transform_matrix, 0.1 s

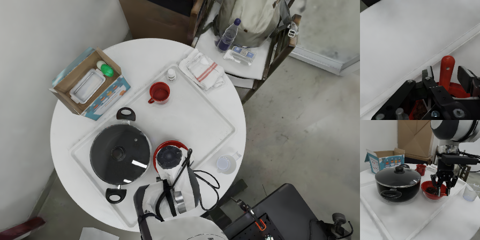R 441 72 82, -27 15 -95, 46 89 1, 42. Camera 508 5 981, 15 -10 -98, -56 -83 0
matrix: -0.846 0.458 -0.273 0.441 0.434 0.889 0.148 0.072 0.310 0.007 -0.951 0.082; gripper: 0.042

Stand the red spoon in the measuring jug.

matrix: -0.846 0.459 -0.273 0.441 0.435 0.889 0.147 0.072 0.310 0.005 -0.951 0.082; gripper: 0.002
